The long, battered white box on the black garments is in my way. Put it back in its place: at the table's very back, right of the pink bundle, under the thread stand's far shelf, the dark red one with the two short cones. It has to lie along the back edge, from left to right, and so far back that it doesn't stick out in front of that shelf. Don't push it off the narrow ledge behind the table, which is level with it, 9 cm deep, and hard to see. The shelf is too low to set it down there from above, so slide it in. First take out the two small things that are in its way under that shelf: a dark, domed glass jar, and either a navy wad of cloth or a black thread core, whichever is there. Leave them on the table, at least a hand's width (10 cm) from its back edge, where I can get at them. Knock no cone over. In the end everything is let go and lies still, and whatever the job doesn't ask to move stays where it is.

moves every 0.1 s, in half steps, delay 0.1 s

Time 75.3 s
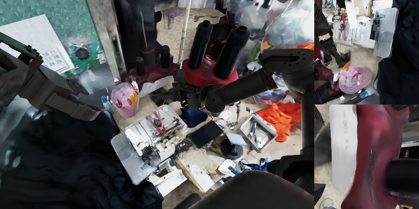C556 R509663388450552569583505556092e602577327 L458585308532589532430500571088e430538215

hold
hold
hold
hold
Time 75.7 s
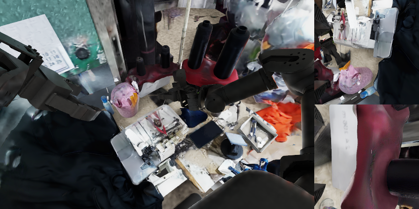C556 R509663388450552569582505556092e602577327 L458585308532589532430500571088e430538215

hold
hold
hold
hold
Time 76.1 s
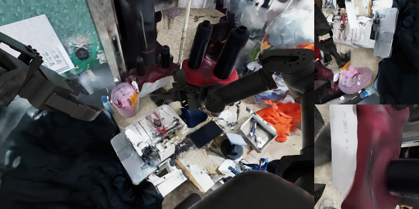C556 R509663388450552569582505556092e602577327 L458585308532589532430500571088e430538215

done
